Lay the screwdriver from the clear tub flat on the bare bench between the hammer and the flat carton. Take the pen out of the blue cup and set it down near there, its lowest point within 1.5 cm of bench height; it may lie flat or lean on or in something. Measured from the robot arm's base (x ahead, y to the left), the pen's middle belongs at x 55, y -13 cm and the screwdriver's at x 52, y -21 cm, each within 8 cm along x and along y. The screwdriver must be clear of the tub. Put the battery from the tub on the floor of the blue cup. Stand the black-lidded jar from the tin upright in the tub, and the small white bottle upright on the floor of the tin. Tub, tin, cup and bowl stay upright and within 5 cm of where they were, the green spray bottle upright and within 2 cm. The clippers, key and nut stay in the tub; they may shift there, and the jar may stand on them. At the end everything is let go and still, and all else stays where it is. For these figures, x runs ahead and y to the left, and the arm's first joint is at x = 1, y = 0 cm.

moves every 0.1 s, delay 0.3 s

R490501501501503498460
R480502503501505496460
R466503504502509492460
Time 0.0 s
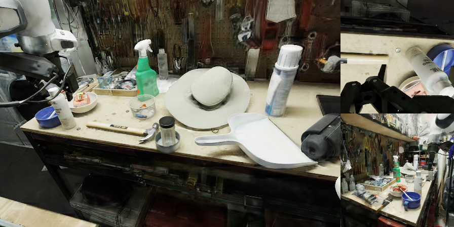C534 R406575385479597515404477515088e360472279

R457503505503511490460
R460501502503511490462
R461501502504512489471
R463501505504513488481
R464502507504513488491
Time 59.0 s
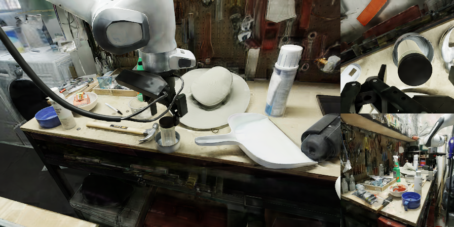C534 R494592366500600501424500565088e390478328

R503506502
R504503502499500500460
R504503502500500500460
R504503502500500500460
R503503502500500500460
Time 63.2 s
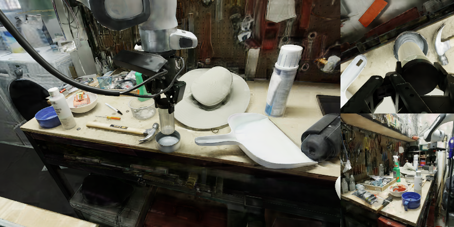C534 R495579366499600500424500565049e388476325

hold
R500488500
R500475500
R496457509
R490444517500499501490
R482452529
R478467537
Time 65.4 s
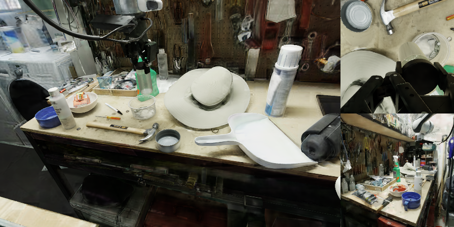C534 R476563402502600502421500561049e381474327

R492527525498500502490
R494532522
R497541519
R499548514
R500546509
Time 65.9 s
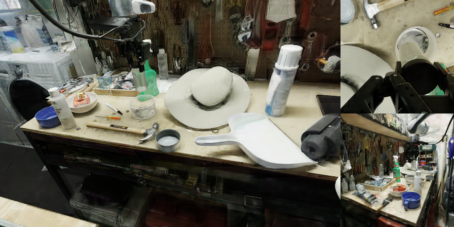C534 R470566412501600501420501560049e381476332

R500546505
R500541504
R499536504
R499531504
R499524504
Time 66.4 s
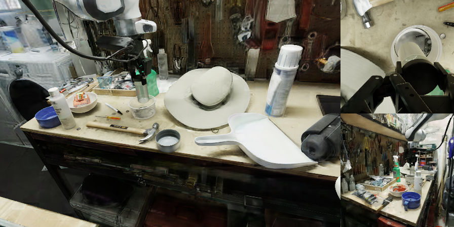C534 R470581415502600499420502560049e383479338

R499521504
R499518504
R499517504
R499517504
R500517504
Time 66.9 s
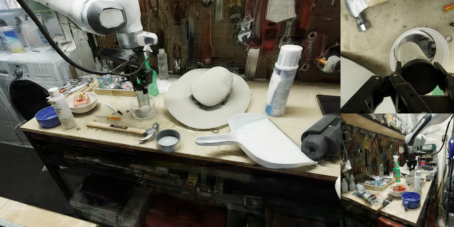C534 R469589415502600499421502561049e384481340

R500517504
R500516503
R500513503
R500511503
R500508503
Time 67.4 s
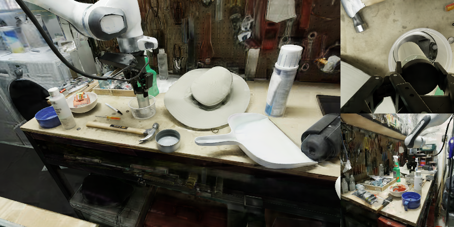C534 R469593416502600499421502561049e385482342

R500507503
R500507503
R500507503
R501507502
R501505501
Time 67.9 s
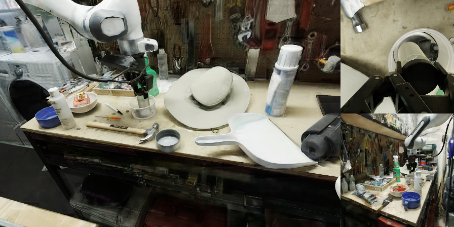C534 R469594416502600499421502561049e385482342

R502502501
R501500502
R501499502
R501499502
hold
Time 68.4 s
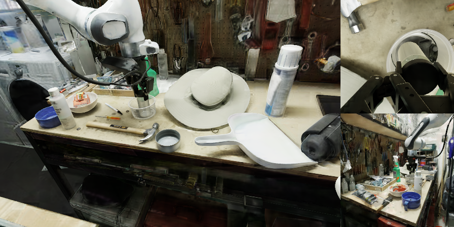C534 R469596416500600501420500561049e386483343

hold
hold
hold
hold
hold
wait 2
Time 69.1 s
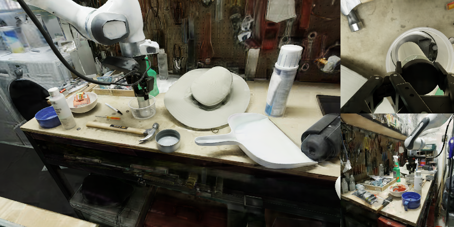C534 R469596417500600501420500560049e386483343

hold
R499500499499500500539
R499500499499500500539
R499500499499500500539
R499500499499500500531
R498501498499500500522
R498501498499500501513
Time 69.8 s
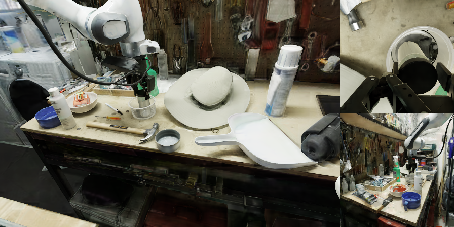C534 R470596417500600501420500560062e386483343

R498501498
hold
hold
hold
hold
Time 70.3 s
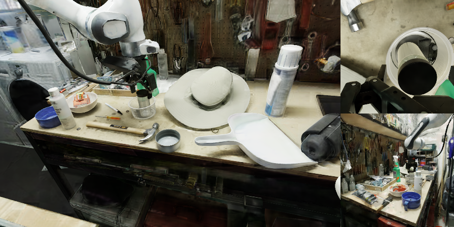C534 R469596416500600500420500560088e386483343

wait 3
R500488500
R499475500
R487460497
R474448493
R459453490
R449463487
R443476483
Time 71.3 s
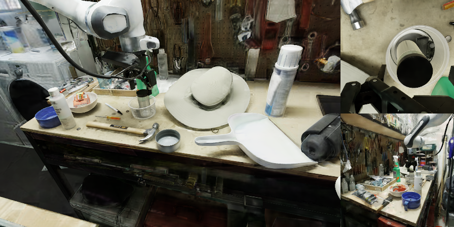C534 R469591417499600500420500560088e385482342

R455489483
R454493482
R452494482501500499500
R446494483
R456494486
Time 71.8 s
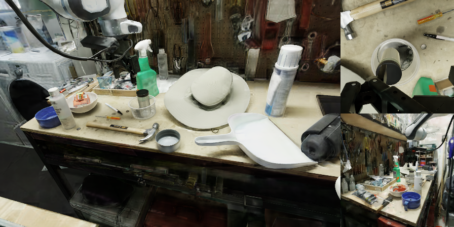C534 R455579416500600499420500560088e378475332

R454493487
R454493486503500499500
R448493485
R458495487503500499500
R456494487503499499500
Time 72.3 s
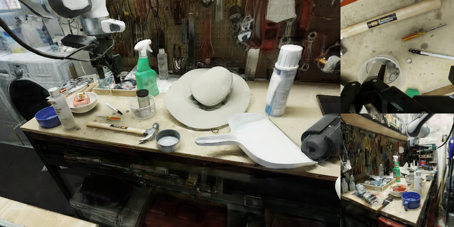C534 R442577413499600498420501559088e373471323

R455494486503499498500
R449493485
R458495487
R456494486
R455494485
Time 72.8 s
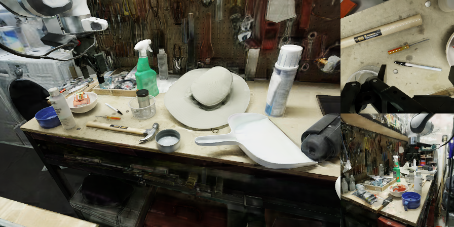C534 R428574410499600498419500559088e369469314

R450494483
R459496485
R460496484
R464496484
R465497484
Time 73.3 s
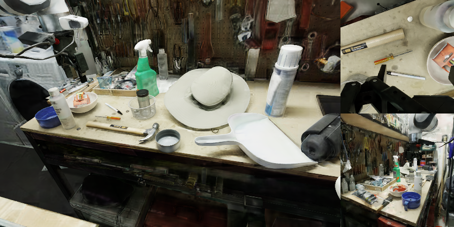C534 R415572409499600499419500558088e365468306

R467497485501499499500
R472498486
R476499487
R479500488
R481500488
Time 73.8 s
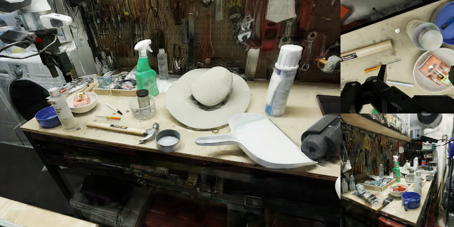C534 R402570406500600500418500558088e362468299

R482501489
R483501489
R483501490
R484501490
R486501491
